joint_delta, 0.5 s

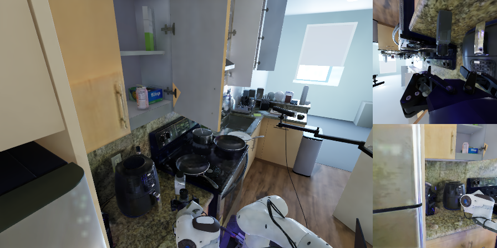R joints -36 -78 89 -164 7 142 86, 393 20 219, 50 -82 -27, 85 53 -3, 88. Camera 24 671 986, 44 -80 -40, -88 -48 0

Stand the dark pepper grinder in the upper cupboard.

R487514530489518537525499
